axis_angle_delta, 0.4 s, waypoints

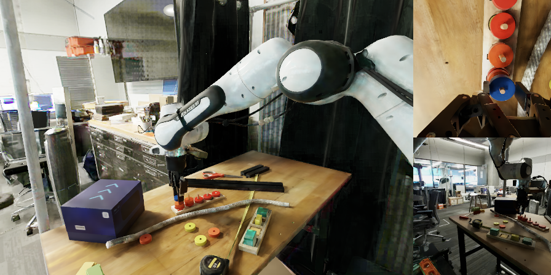R 716 46 61, 0 0 -100, -97 22 0, 36. Camera 93 461 471, 71 -65 -25, -68 -73 -5

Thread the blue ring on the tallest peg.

position: 0.1 0.0 -1.3; rotation: -0.59 0.35 -0.73 0.2; gripper: 0.0
